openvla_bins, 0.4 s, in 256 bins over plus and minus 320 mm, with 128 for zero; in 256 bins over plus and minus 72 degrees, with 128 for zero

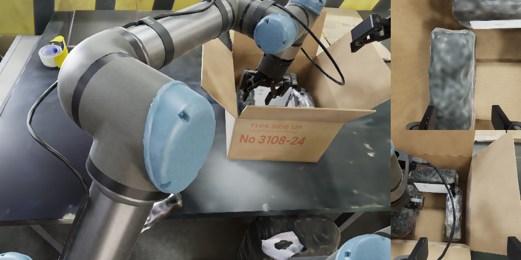R 375 -173 598, -3 19 98, 100 -3 4, 87. L 182 -92 853, -21 62 75, 98 15 14, 66. Camera 761, 3 -64 -77

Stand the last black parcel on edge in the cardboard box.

128 128 128 128 128 128 254 132 125 82 141 132 115 194
